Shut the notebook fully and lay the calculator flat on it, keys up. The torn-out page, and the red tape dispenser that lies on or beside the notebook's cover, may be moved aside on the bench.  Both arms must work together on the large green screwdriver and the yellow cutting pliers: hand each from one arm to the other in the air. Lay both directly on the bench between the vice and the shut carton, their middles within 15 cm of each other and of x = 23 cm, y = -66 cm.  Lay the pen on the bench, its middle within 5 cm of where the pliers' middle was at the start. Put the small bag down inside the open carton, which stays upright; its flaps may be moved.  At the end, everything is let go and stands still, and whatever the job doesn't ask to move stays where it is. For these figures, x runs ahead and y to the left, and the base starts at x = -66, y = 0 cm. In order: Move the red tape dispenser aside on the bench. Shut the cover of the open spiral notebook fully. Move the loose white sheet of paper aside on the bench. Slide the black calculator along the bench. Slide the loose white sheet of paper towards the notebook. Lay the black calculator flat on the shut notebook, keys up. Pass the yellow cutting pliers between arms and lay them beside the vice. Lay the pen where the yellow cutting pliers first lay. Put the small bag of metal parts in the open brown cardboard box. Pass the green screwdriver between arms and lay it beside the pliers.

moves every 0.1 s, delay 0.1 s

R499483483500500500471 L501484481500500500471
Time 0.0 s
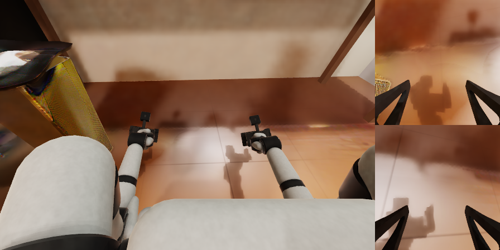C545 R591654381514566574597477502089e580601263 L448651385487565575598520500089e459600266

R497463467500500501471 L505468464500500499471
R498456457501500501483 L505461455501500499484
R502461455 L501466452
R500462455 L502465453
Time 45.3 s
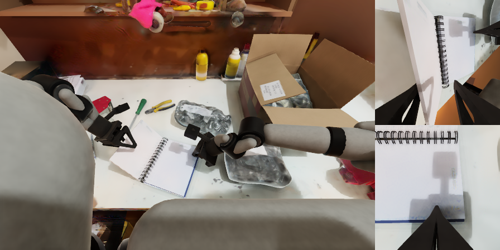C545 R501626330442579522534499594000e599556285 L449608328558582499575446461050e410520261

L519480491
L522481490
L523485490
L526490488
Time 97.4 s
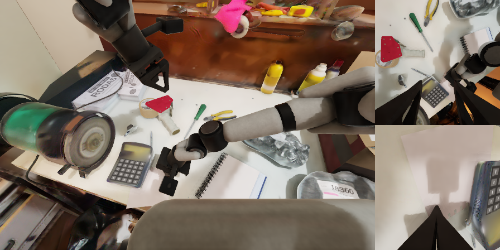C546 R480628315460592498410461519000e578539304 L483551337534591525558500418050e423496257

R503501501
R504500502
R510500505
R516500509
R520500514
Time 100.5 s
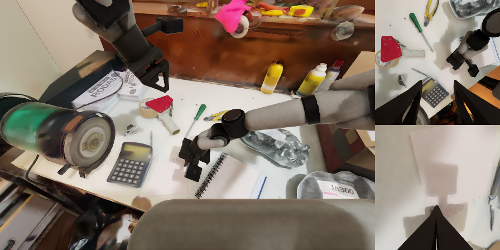C546 R497628324460592496410461519000e586534300 L483551337534591525558500418050e423496257

R494466503500500500540
R480456511499500500540
R462452517499499501523
R456467514499497501510
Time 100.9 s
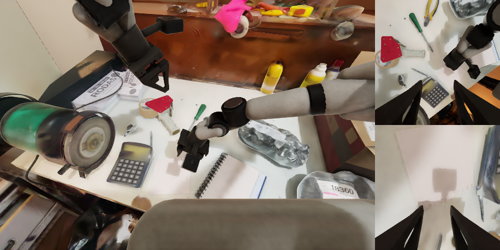C546 R493613326461592497410463521045e585525298 L483547335534591524557500418050e422491256

R461483512498497501500
R464491511497498501500
R474493504
R471493504
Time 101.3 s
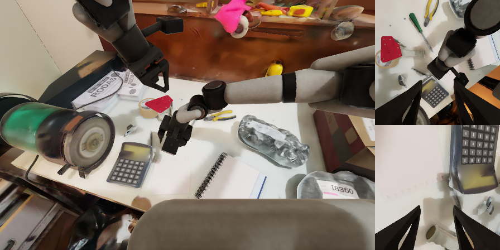C546 R480606334461592495409463519051e575527303 L483547335534591524557500418050e422491256

R468496508497499500500
R463495512
R469493504498498502500
R474495501498498502500
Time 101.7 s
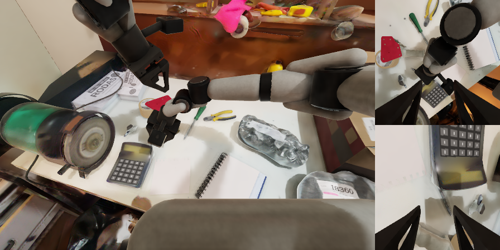C546 R469606339461592494409463520051e565531307 L483547335534591524557500418050e422491256

R478496504
R481496507
R481495502
R484495501
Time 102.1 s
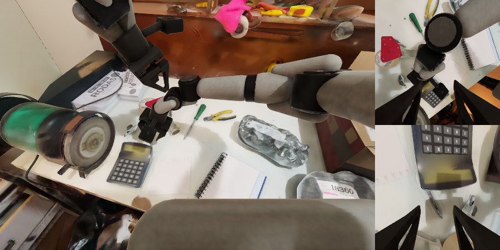C546 R463606342461592492409463521051e558533308 L483547335534591524557500418050e422491256

R487495501499498501500
R489495501
R489496501
R489495500
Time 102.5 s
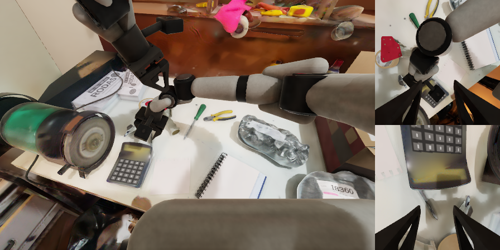C546 R459606344461592491409463520051e554535308 L483547335534591524557500418050e422491256

R489495500
R491495499
R494495498
R496495498
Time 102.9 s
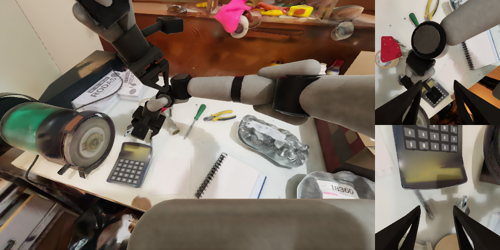C546 R457606345461591491409463520051e552535308 L483547335534591524557500418050e422491256

R496495498
R496495498
R496495498
R497496499
R498497499
R499498499
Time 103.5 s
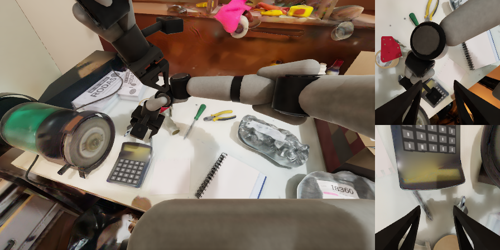C546 R456606345460591491409463519051e551536308 L483547335534591524557500418050e422491256

R499498499
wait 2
R500511499
R499522498
R497528495
R498530492
